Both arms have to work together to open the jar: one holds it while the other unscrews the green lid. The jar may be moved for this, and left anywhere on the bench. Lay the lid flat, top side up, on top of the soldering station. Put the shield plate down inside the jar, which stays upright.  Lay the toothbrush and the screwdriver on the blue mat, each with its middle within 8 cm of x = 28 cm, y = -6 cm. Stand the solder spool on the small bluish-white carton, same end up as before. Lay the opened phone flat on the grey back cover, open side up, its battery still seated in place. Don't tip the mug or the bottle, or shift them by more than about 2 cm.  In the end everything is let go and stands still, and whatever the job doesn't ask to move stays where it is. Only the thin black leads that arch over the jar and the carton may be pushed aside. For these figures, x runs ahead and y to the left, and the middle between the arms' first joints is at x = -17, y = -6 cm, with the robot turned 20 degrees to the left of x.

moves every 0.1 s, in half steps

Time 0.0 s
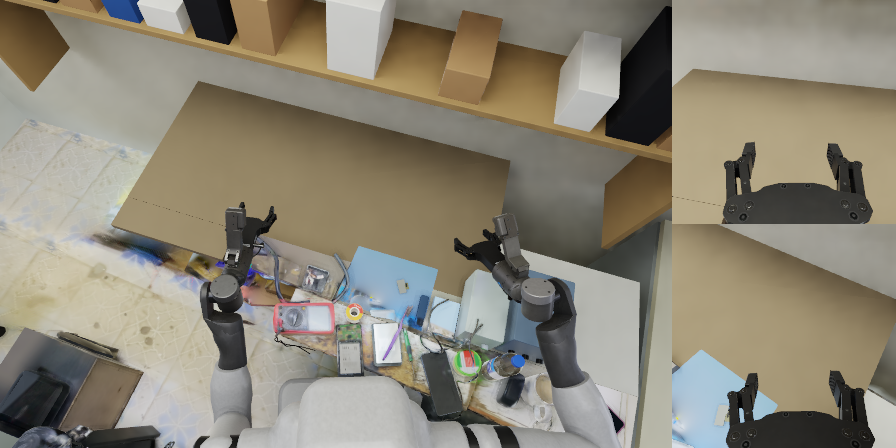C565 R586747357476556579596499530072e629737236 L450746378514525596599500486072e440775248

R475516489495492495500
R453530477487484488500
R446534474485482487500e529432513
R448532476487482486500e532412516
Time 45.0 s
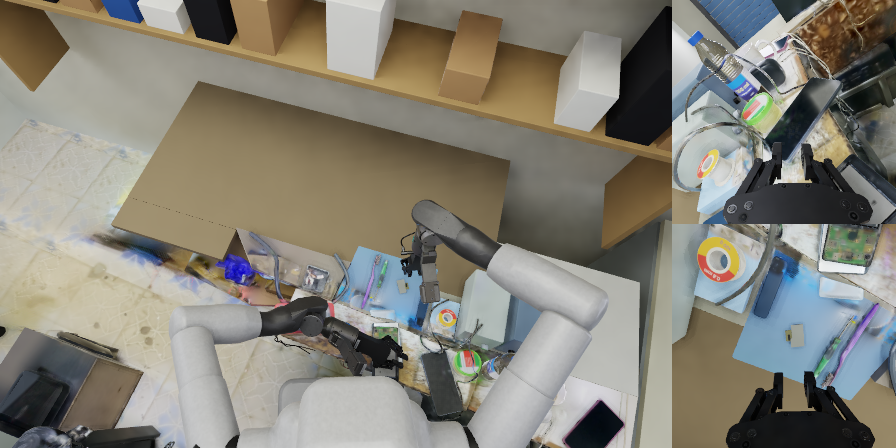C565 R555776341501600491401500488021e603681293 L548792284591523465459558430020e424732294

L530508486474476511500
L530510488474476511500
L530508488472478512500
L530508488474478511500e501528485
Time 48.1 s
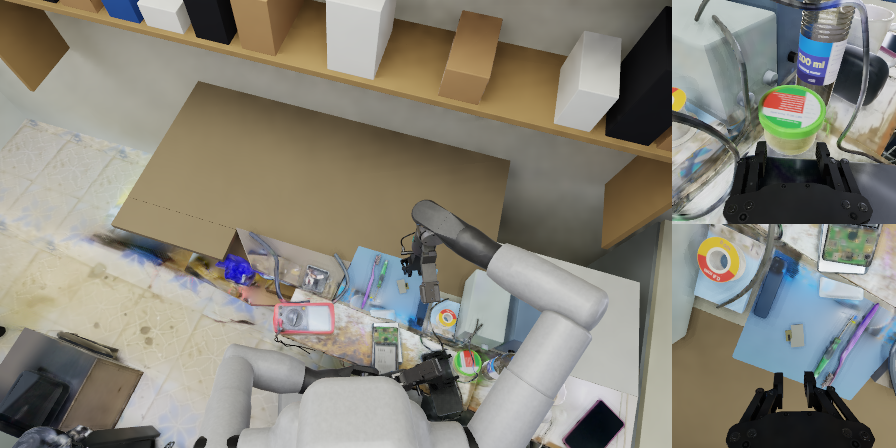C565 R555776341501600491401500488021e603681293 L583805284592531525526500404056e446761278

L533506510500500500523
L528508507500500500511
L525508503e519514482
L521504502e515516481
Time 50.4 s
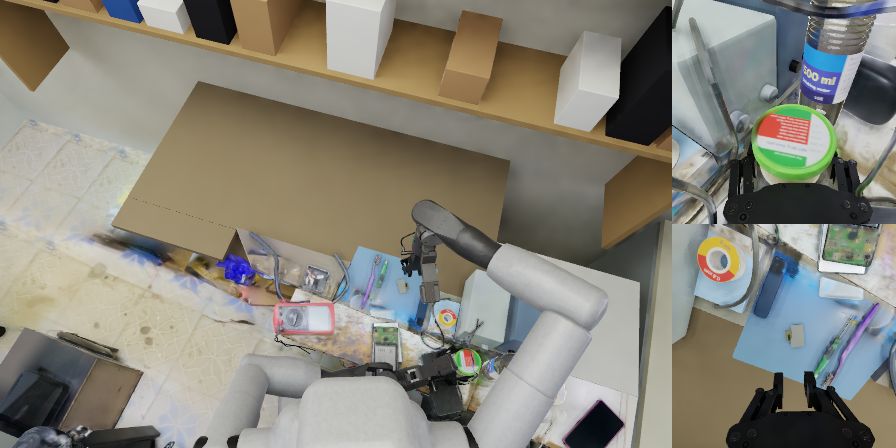C565 R555776341501600491401500488028e603681293 L593807286591532525526500404064e453765274

R500500500500500500540 L500462500
R500500500500500500538 L475456499
R500500500500500500519 L451462498502502498490
R500500500500500500508 L431482493500506500490
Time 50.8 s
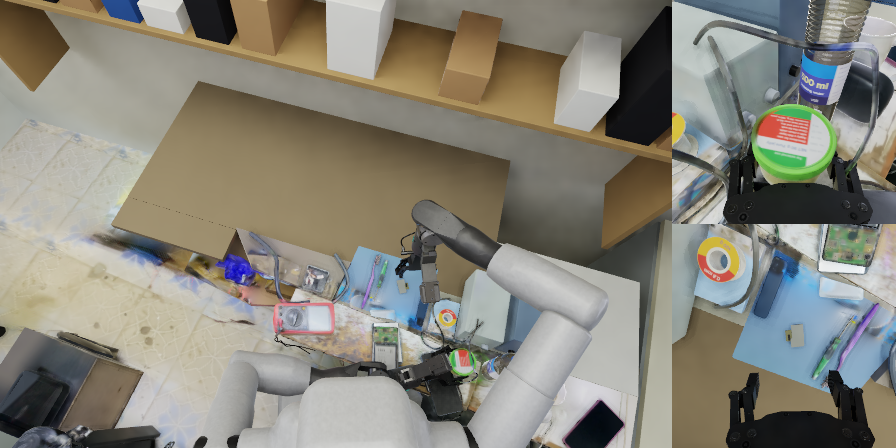C565 R555776341501600491401500488071e603681293 L586801285592532524525500403064e446763275

L429486490500508498490e423494493
L439490490500506498490e433496489
L439490492500504498490
L435486488502508498490
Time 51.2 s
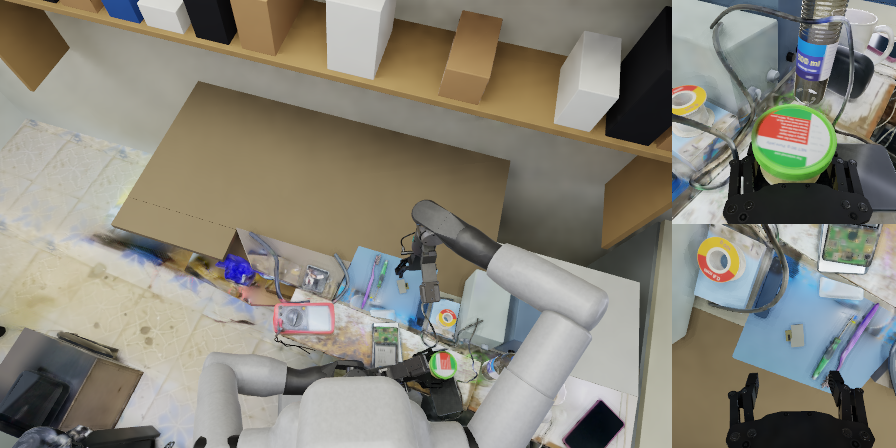C565 R555776341501600491401500488071e603681293 L572800283593532519521499402064e432761274

L437490492502508500490
L439486502500512500490
L437482510500516498490
L429480522502516498490e433458499
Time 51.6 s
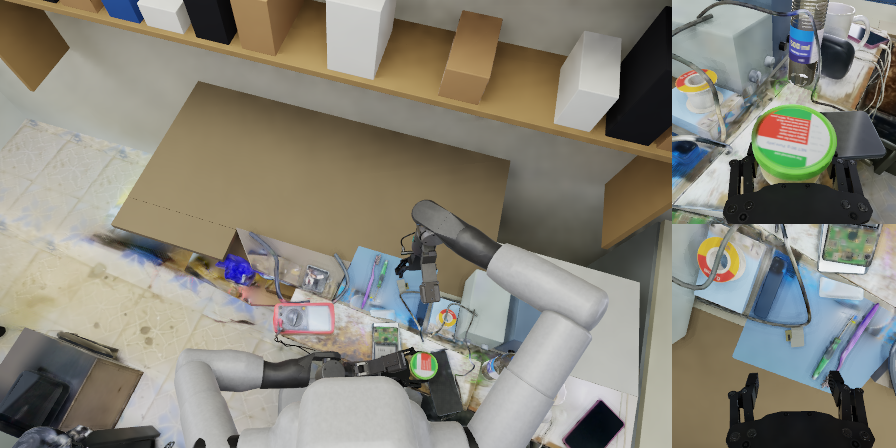C565 R555776341501600491401500488071e603681293 L559798283594532510511499401064e420754275

L458486514502508500490e460478496
L462484526502508500490
L453480530502516498490
L439478551504516497490
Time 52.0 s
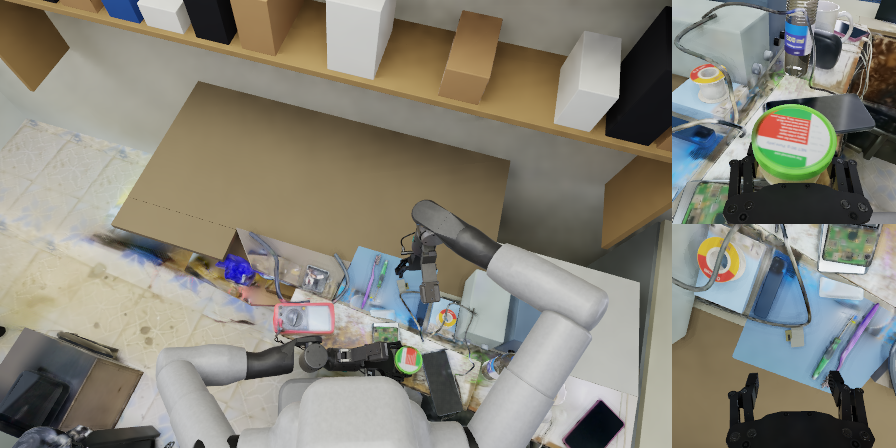C565 R555776341501600491401500488071e603681293 L549796287595532500500499400064e412748275

L461484538504510499490
R482494481502490502500 L473488548502506500490
R464490462504482501500 L472486554500508498490
R453486450507476503500 L466488576504506499490
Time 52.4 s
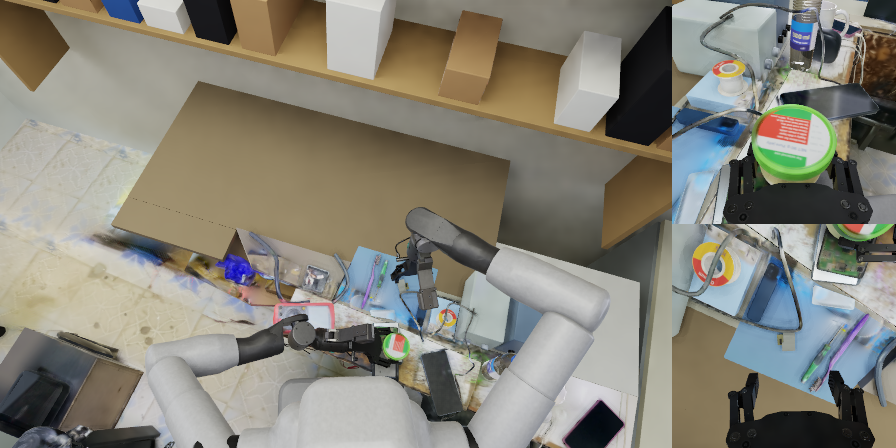C565 R551775336502600494402501480071e603680293 L542795296595532494494498400064e409743277

R471492467505484503500 L478490553e496492503
R469492465503486504500 L482490553502502500490e501498504
R461492459504482501500 L481490559500504498490
R454490452507478503500 L480490573502504498490
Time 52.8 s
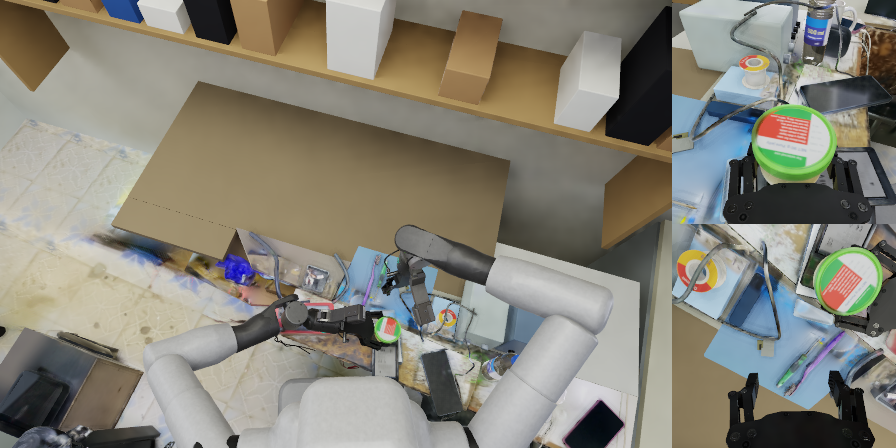C565 R544774329501600497405500468071e604678291 L537794307594532491491498400064e409741279

R467494466504484501500 L488488553
R472500473502492502500 L490490545502502500490
R473506477 L491488536
R473508477500496500500 L490488541504502497490
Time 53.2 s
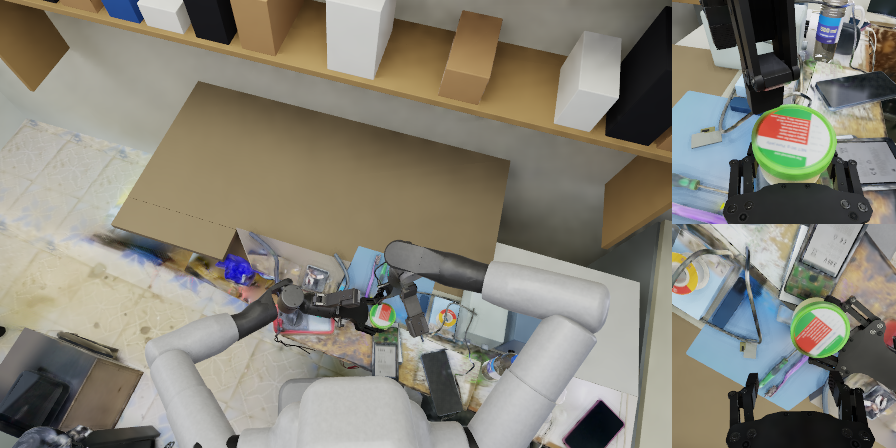C565 R538774324501600499407500463071e602677292 L534793315594532489489499401064e411740281

R478508480500494500500 L494490532
R482506483 L495492527
R485504487e488490502 L498490521502502498490
R487504488e488490502 L499490516
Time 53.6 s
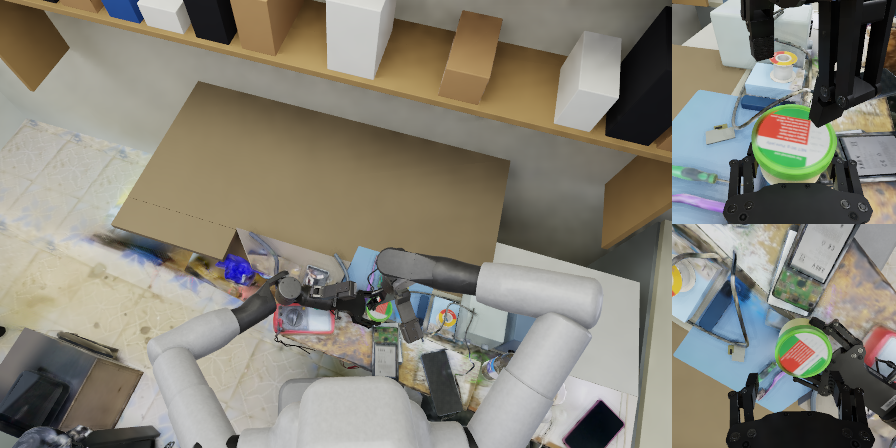C565 R534775321500600500408500461071e600677293 L533793319594532488488499401064e412740283

R492504489 L499490516
R492504489500498500500 L499490516502502500490
R490504490 L500490518
R493504493 L501490514
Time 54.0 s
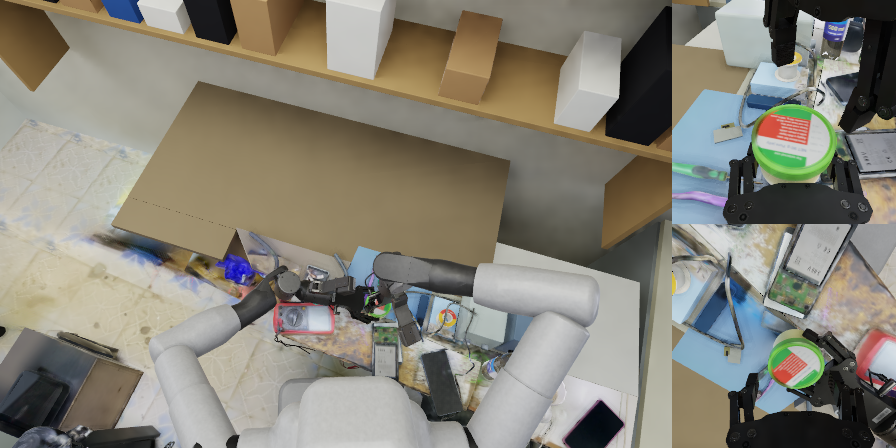C565 R533776319501600500408500460071e599676294 L532793322594532487487500401064e413739284

R495502495 L501492506
L504492501
L504492501
L504492501
L504492501
L502492502
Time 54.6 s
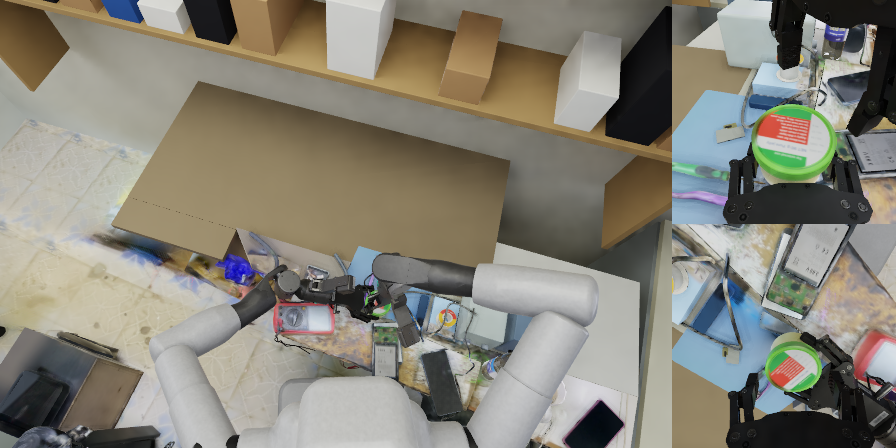C565 R533776319500600500408500460071e599676294 L532793323594532487487500401064e413739284

L502494502
hold
hold
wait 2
R500520500
